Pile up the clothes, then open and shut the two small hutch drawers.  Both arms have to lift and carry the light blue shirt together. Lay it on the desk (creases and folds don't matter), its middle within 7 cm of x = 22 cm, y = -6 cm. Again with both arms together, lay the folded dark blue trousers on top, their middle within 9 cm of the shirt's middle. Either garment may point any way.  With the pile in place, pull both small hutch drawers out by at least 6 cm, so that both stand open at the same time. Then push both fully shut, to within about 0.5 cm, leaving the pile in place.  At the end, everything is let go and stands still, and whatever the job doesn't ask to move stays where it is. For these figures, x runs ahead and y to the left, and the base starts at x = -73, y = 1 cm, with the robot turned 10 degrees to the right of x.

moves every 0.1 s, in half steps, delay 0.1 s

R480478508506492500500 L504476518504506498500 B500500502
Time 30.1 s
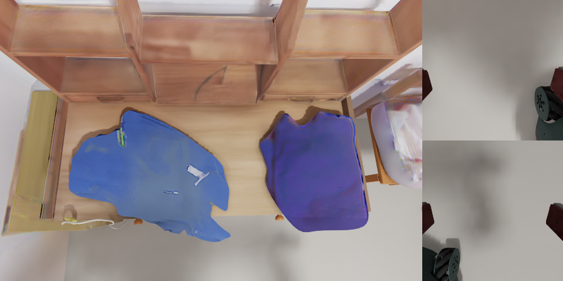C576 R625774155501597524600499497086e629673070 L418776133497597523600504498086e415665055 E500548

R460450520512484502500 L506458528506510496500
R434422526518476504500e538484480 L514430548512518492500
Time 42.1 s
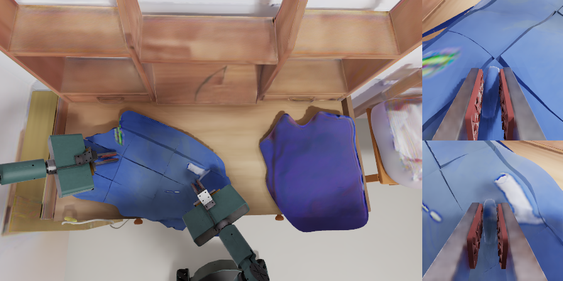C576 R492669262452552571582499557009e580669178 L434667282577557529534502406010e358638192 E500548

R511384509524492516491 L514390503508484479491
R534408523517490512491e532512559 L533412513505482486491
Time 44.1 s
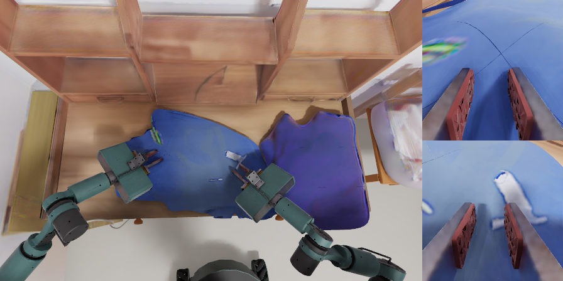C576 R523684274445558561574499567039e621676198 L464683284566559547558500419041e378661190 E500548

R500500500500500500540 L500498500500500500540
R500498500500500500529 L500500500500500500527
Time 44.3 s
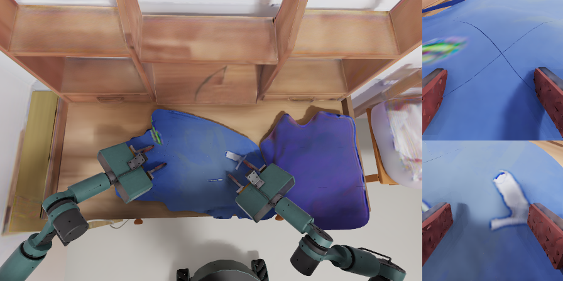C576 R523684274445558561574499567073e621676198 L464683284566559547558500419075e378661190 E500548

R498498500502500500512 L500500500500500500511
hold
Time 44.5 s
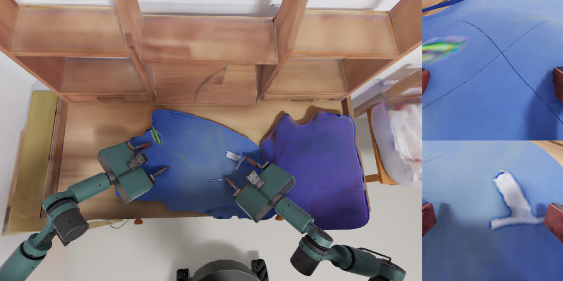C576 R523684274445558561574499567085e621676198 L464683284566559547558500419086e378661190 E500548

hold
hold
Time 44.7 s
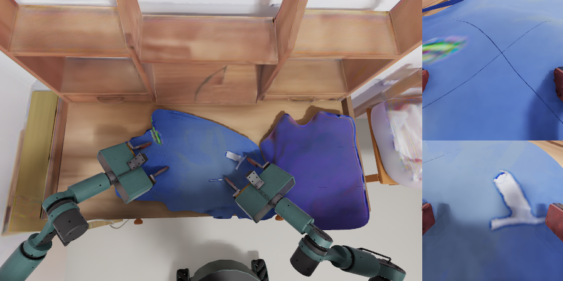C576 R523684274445557561574499567085e621676198 L464683284566559547558500419086e378661190 E500548

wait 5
R507476495 L494476495
R511452489 L489450491
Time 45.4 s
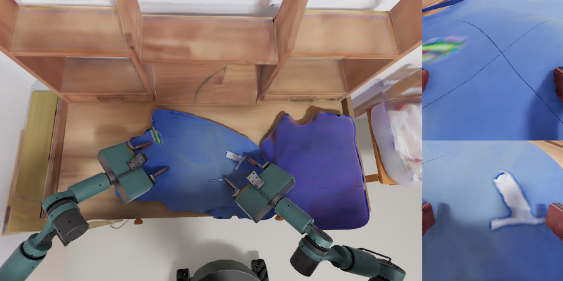C576 R524682273445557561574499567085e620676199 L464682283566559546558500419086e377660190 E500548

R518426484498502504500 L491426487500496496500
R526412481497506508500 L494414481499494492500
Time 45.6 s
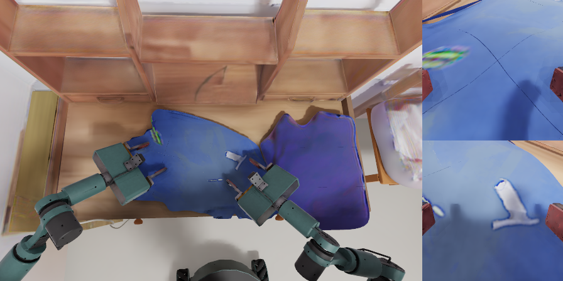C576 R525675271445558561574501567085e619675200 L463674281566558547559498419086e376659191 E500548

R536440482494520518500 L524436478498484480500
R544468484489532525500 L553464477495474469500
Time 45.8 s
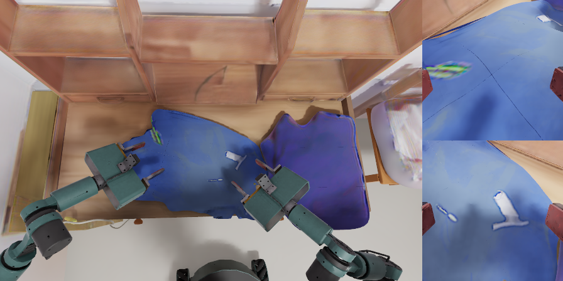C576 R529666269445554564578507562085e618676198 L463665280567554552564495423086e378661189 E500548

R550486485487538529500 L572480469492470463500
R550490487487540533500 L573488473490466461500
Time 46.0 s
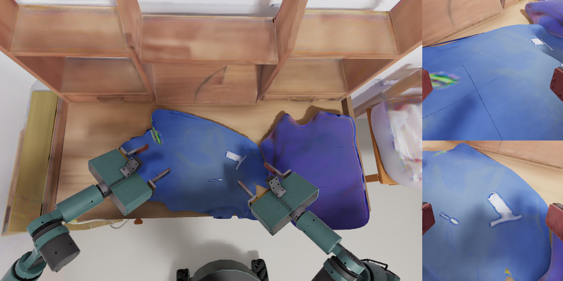C576 R534665268449552568585518549085e617677190 L471663277567546558571483431086e388669183 E500548

R550492485487540533500 L577488472490466459500
R552492485487540533500 L577488472492466459500
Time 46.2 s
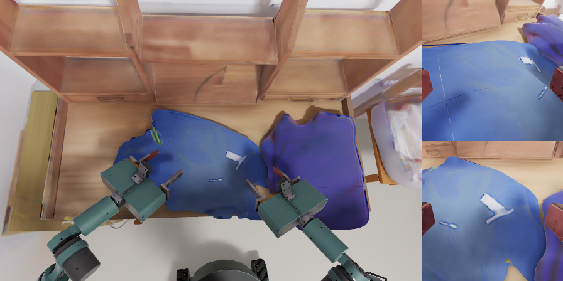C576 R539664266454550573589531534085e616678180 L479662274566539565575469442086e404677174 E500548

R552494485487540533500 L575488474492466459500
R552494485487540531500 L575488474490466457500
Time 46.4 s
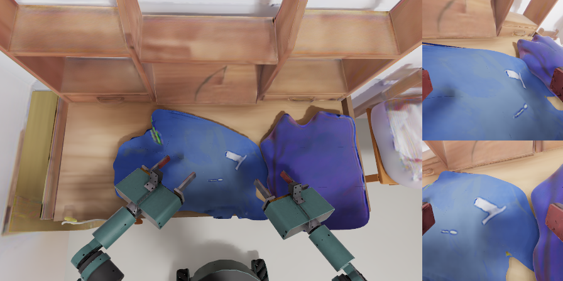C576 R545663265459548578588544519085e614677171 L487660272562530572576456452086e423680162 E500548

R552492485487538533500 L576488470488468459500
R552494483487538533500 L574494463486472460500
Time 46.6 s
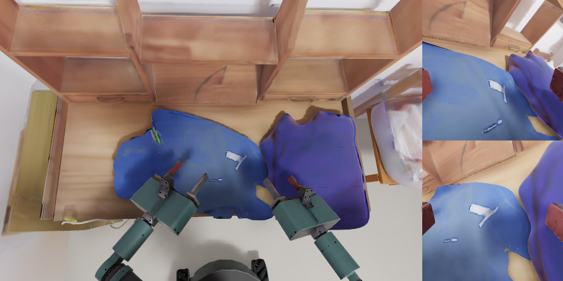C576 R551662263465547581583555504085e611676162 L495658269557523578573443463086e441678150 E500548

R558498484484536535500 L577494458484480460500
R560500484484534537500 L578500450482488462500
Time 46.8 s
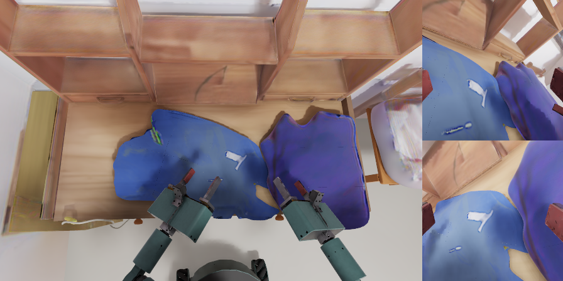C576 R557662262470548583574566489085e610674154 L503657265554519582566430472086e454673138 E500548

R566502483484532537500e487470426 L581504438478500462500
R568506483484530539500 L586508428478508460500
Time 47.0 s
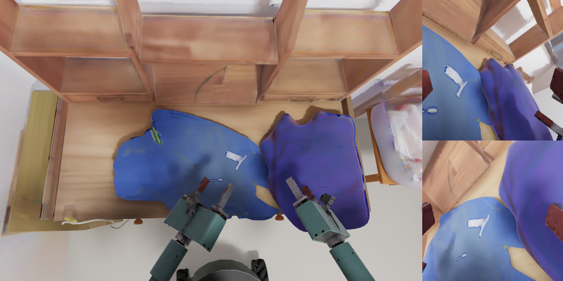C576 R564662260474549583563574476085e608671147 L512658258557518580556420479086e461667130 E500548

R572508483486528541500 L586510422478516462500
R574510482484526543500 L591512415474524461500
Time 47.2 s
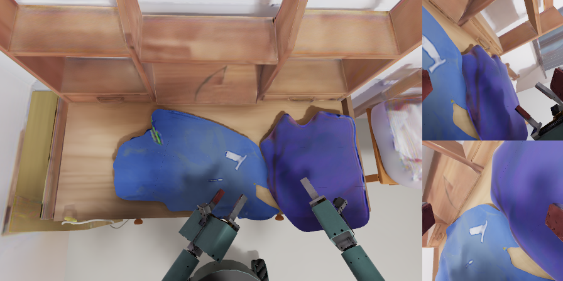C576 R572662258475549584546582466085e609668140 L521659250563515576542411483086e461665125 E500548

R572512483484526541500 L589510417476524461500
R572512483486526541500 L587512414476524461500e478498476
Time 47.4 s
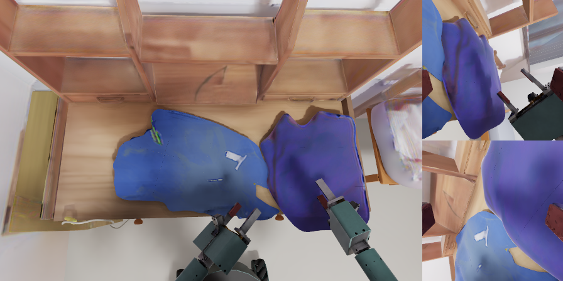C576 R580664256476551583529585457085e610665134 L531660241572512568526404489086e459664122 E500548

R544530484491516525500 L571510431481520470500e481500486
R521548488495506510500 L556506445484516476500
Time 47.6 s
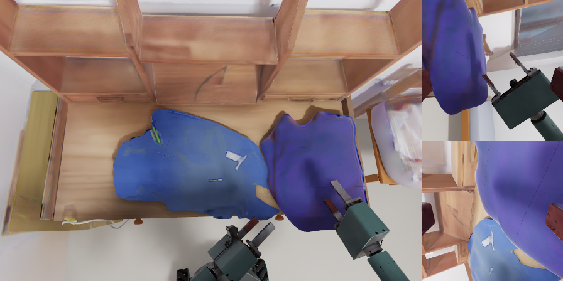C576 R586666255477550583516586452085e612661129 L539660233579507561514401494086e457664120 E500548

R509542495 L538504464490510483500
R502534496e500484480 L524502478493506489500
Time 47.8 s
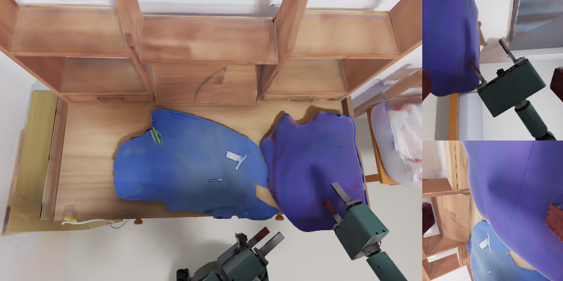C576 R586670254476550583515586452085e614659126 L544661229581504558507400499086e455665120 E500548

R500522498e495488485 L513500487497504494500
R500518498 L509502491498502496500
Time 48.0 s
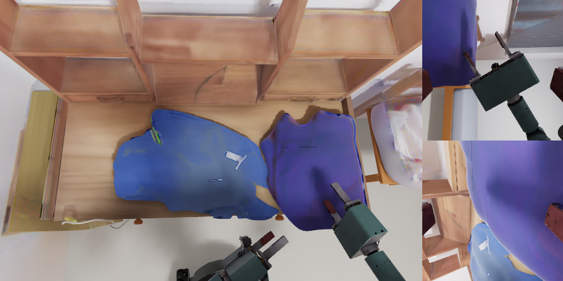C576 R586671255476549584514587453083e614658125 L546661227583503556504400500086e454666120 E500548

R500512498 L504502496e511492493
R500508496 Le513490493
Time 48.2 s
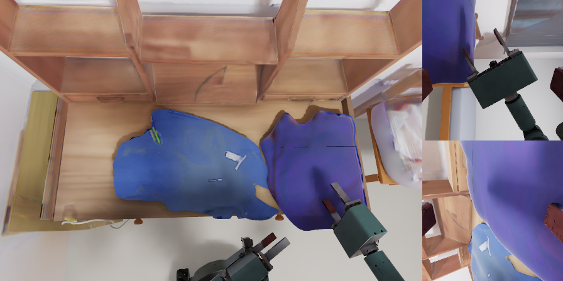C576 R586671255476549584514587453083e614657124 L547661226583502555503400500086e454665120 E500548

R501508494
R500502496
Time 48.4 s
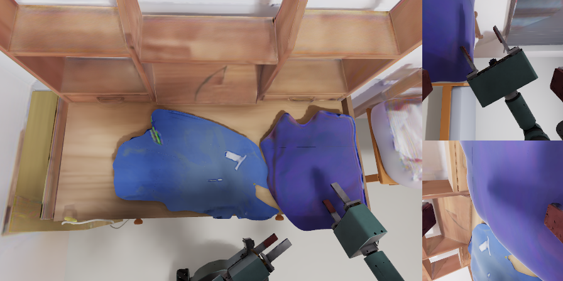C576 R586671255476549584514587453083e613657124 L547661226583503555503400500086e455665120 E500548

R500506496
R500506496
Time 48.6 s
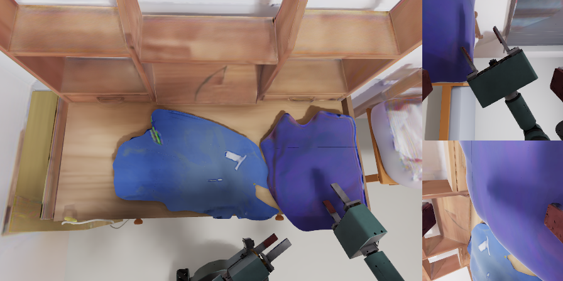C576 R586671254476549584514587453083e613657124 L547661226583503555503400500086e455665120 E500548

R500506498
R500506498
R500506498
R498506498
R498506498
R500506498
R500506498
R500506498
R501502494 L502502498
R499498492 L502504500
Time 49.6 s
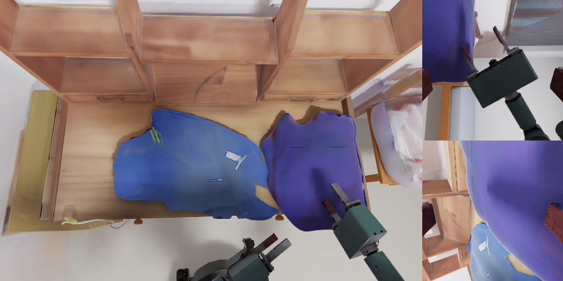C576 R586671254476549584514587453083e613657124 L547661226583503556503400500086e455665120 E500548

R500500480502500502500 L512518499
R501500470506500503500 L520530500
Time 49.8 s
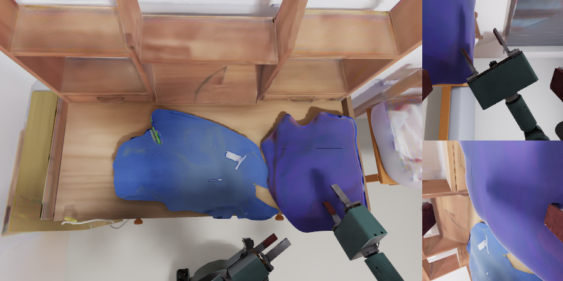C576 R586671252475549584514587453084e614654121 L548663226583502556502400501086e455665120 E500548

R506486458512500503500 L526542501500502498500
R511470453519500506500 L530548501
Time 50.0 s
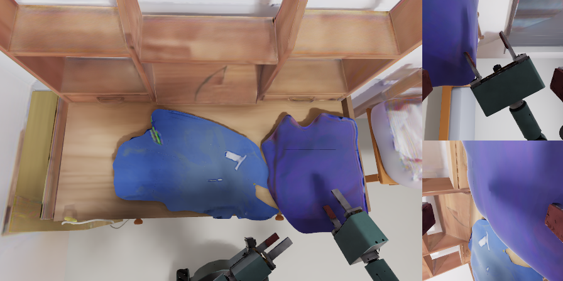C576 R586670248475545586512589457084e615645114 L550667227583502556502400501086e453667122 E500548

R519478438521496506500 L530548501e496512524
R524490424521492506500 L528544501500500498500e498512522
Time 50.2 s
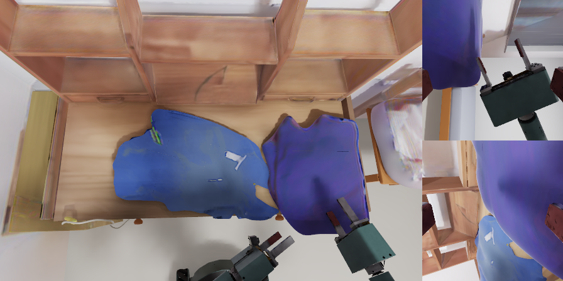C576 R588667242473536589511593465084e618632106 L554673226583502555502400500086e452669125 E500548

R527506418519490506500 L526540501
R529516417519490508500 L522534500
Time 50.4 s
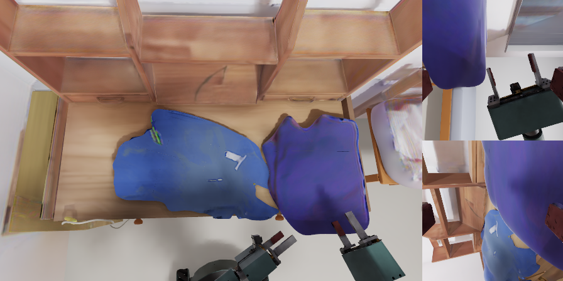C576 R591667234468528591509596474084e622620101 L557677227583501555501400501086e452670128 E500548

R531538435519492508500 L520532500
R533552451519494506500 L522532500502500498500
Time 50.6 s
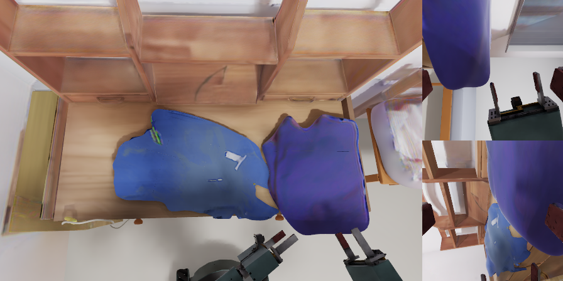C576 R594670226465520591506598481084e625616099 L559680227583501556501400501086e450672131 E500548

R529568473521496508500 L520530502
R529580489523498508500 L518530500
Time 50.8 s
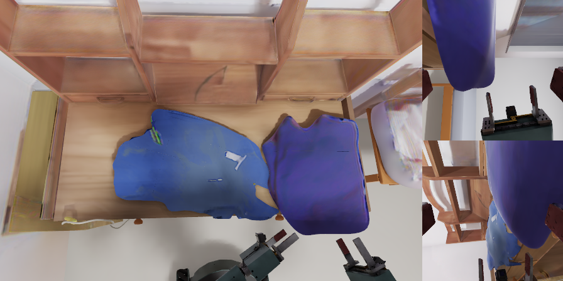C576 R597678222463512592504599489084e627621101 L561684227583500556500400500086e449674135 E500548

R524562500517500506500 L514522501
R518546502512502505500 L510516501
